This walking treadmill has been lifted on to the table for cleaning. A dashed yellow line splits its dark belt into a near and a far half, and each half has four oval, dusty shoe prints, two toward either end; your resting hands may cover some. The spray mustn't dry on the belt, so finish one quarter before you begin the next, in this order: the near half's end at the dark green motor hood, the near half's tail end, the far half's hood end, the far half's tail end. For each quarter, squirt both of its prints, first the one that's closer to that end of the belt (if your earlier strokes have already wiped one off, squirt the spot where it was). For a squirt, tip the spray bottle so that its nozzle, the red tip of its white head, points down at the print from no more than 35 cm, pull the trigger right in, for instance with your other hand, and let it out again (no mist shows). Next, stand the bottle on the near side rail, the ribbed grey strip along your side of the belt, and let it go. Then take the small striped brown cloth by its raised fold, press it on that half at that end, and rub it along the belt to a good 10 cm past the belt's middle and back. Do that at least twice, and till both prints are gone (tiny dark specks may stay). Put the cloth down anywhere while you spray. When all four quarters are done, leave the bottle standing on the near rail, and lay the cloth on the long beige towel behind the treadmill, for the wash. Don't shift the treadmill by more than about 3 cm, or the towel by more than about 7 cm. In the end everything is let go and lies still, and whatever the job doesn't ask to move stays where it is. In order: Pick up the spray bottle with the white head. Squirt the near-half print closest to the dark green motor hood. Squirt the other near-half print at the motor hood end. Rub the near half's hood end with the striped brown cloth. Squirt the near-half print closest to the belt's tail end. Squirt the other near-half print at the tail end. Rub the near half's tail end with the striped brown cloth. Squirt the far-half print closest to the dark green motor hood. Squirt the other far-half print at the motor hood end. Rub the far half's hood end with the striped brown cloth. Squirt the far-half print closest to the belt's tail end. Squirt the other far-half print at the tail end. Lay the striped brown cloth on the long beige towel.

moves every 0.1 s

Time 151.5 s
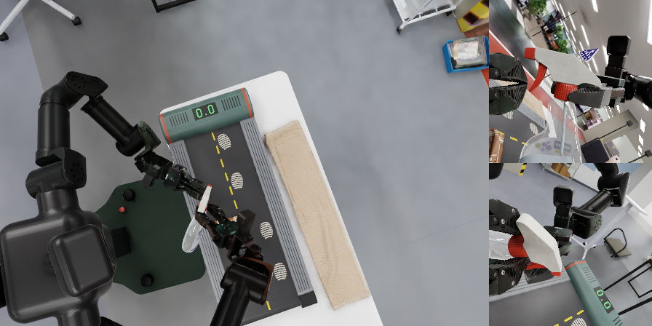C584 R463795248438549561573564523030e466721146 L473806254587497450457546422000e361768338

R505516507504503503490
R503516506500500501490
R503516506 L500497499
R504517506498499499490 L499494496
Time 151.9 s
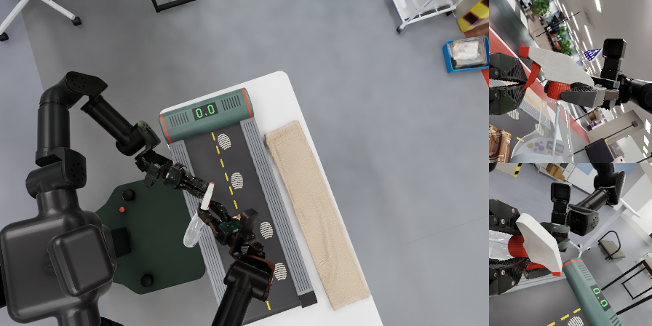C584 R465800251437545564572565524030e467726148 L474809256587499452457547422000e361768338

R504519506497499499490 L498491494499502498500
R504521506497499498490 L498488491498503498500
R505523505498500498490 L497485488497503497500
R506524506 L497481486497504496500
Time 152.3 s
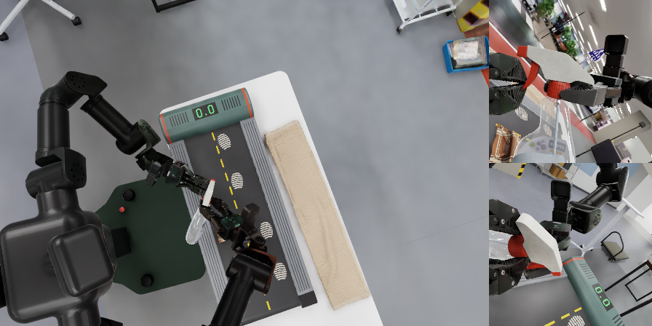C584 R466804254436545562571566525030e468729153 L474812259588503453458548423000e361768338

R506525506497501498490 L496478484496504496500
R506524506497501498490 L496475481495505495500
R507523504497501498490 L496473480495505495500
R506520501498501498490 L496473480495505495500
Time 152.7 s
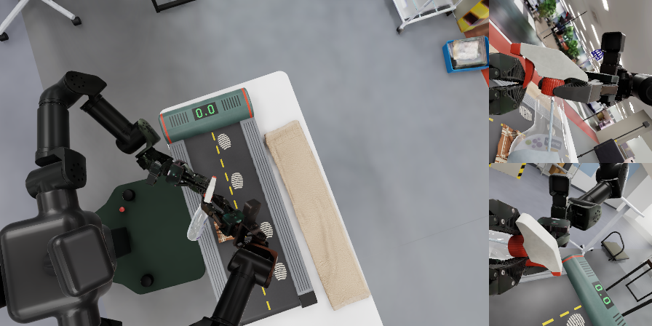C584 R467807256436545562571566525030e469731157 L474814260588504454458548423000e361768338

R505520501498501497490 L495472479495505494500
R506521501497501497490 L495471479495505494500
R506522502497501497490 L496471479495505494500
R507522503497501498490 L496471479495505495500
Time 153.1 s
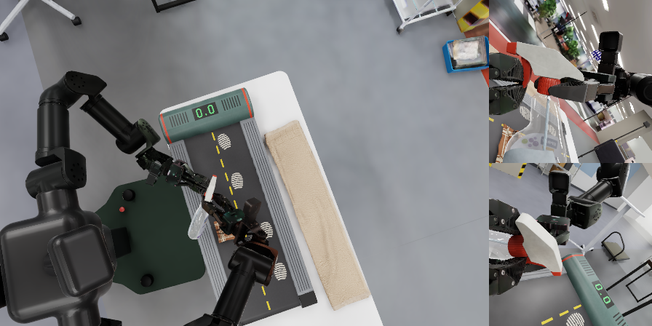C584 R467808257435545562570566526030e469733158 L474814260589504454458548423000e361768338

R507522502497501498490 L495471478494505494500
R506520501498502497490e501512501 L495470477494506494500
R506519499498502497490e501511499 L495469476494506494500
R506517500497502497490 L495468476494506494500
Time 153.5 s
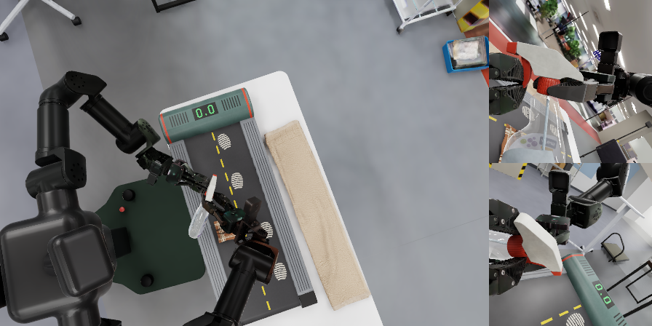C584 R467809258435544562570567526030e469735159 L474815261589505454458548423000e361767338

R506517499497502497490 L495467476494506494500
R506516499497502496490 L495467476494506494500
R507516499498502496490 L495467476494506493500
R506515499498502497490 L496467476494506493500
